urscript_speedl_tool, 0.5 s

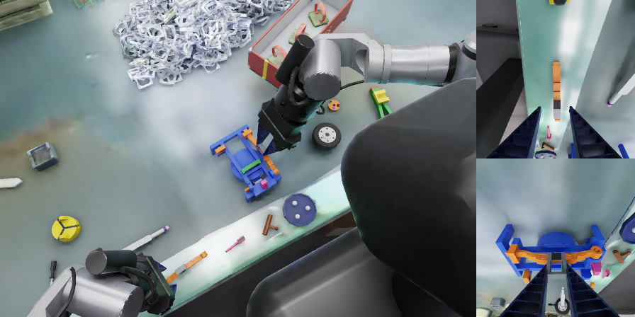R 61 833 341, -30 94 -18, 55 1 -84, 26. L -157 856 37, 16 98 11, -58 1 81, 41. Camera 918, 0 94 35, 100 0 0

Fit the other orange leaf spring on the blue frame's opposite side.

speedl(in_tool([0.000, 0.000, 0.000, 0.00, 0.00, 0.00]), a=5) # right
rq_move(255) # right
speedl(in_tool([-0.001, 0.003, 0.041, 0.00, 0.00, 0.00]), a=5) # left
rq_move(152) # left
